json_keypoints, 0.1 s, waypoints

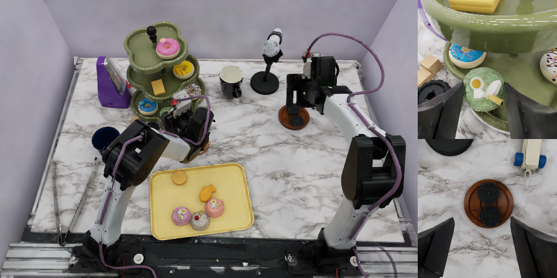R 477 -275 132, 71 4 -71, 5 -100 0, 74. L 467 156 58, 79 61 -11, 61 -79 -2, 52. Camera -165 16 955, 51 0 -86, 1 -100 0
{"right": {"points": [392.0, -279.9, 216.2, 474.4, -228.4, 131.5, 479.4, -322.6, 131.6]}, "left": {"points": [373.1, 82.8, 71.4, 489.4, 127.4, 57.5, 445.3, 184.5, 59.2]}}

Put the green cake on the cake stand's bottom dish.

{"right": {"points": [391.8, -278.7, 216.1, 474.5, -227.9, 131.1, 478.7, -322.4, 131.4]}, "left": {"points": [381.7, 81.6, 72.9, 489.2, 135.7, 60.2, 471.1, 162.2, 60.4]}}
